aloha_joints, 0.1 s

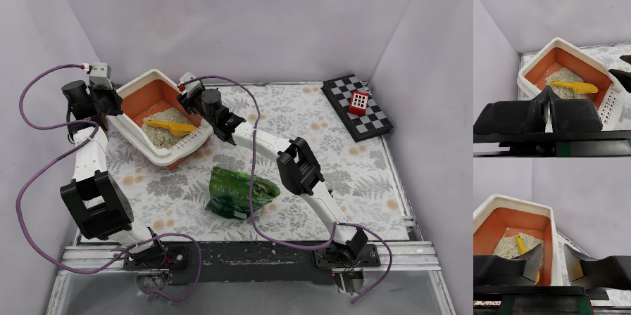R joints 47 144 125 17 7 -14, 509 212 219, 76 65 -2, 63 -73 26, 46. L joints 23 89 73 -6 27 11, 455 421 259, 94 -9 -33, -10 -99 -1, 0. Camera -178 34 940, 51 1 -86, -1 -100 -1
[0.393, 1.555, 1.278, -0.110, 0.471, 0.195, 0.00, 0.826, 2.506, 2.180, 0.305, 0.124, -0.241, 0.50]

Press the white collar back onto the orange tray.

[0.393, 1.561, 1.276, -0.120, 0.470, 0.196, 0.00, 0.825, 2.518, 2.183, 0.295, 0.128, -0.242, 0.50]
